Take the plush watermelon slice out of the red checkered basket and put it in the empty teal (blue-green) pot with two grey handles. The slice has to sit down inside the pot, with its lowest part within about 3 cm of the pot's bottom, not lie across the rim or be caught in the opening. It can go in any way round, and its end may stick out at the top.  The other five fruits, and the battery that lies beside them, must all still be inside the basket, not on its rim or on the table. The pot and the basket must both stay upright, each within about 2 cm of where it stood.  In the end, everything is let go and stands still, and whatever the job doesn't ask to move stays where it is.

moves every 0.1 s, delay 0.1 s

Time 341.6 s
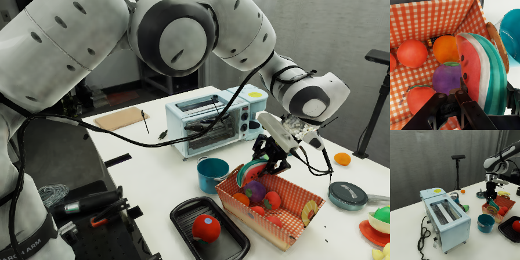C529 R544629412448585507460469587045e484513359

R473430500505498477490
R456450507506496474490
R444465510506496473490
R437480512506495472490
R437489513507496472490
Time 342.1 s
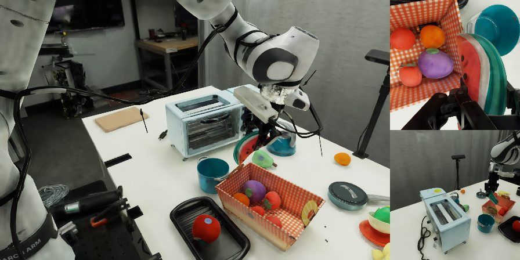C529 R538611419477596514450476583045e467486356

R441495513507496472490
R445498513507497471490
R452505513507498472490
R458511513507498473490
R470514510506499478490
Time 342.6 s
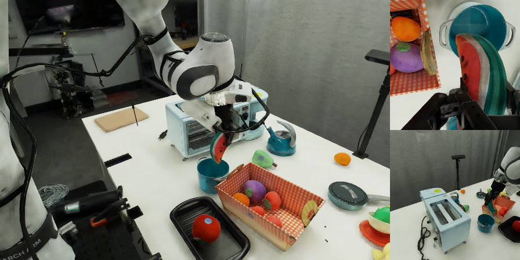C529 R519613429514596524439489578045e450474357

R481514506504499483490
R495508503502500490490
R505504503501500495490
R511499503
R513497502
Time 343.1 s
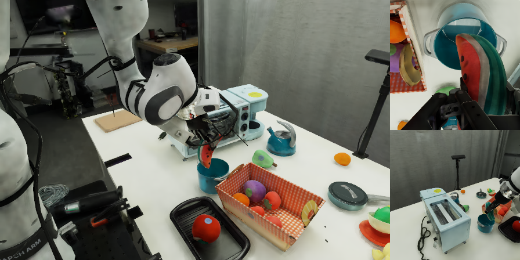C529 R509618431530590530436496576045e445475364

R512497502
R511498502
R509498503
R507499504
R504501503
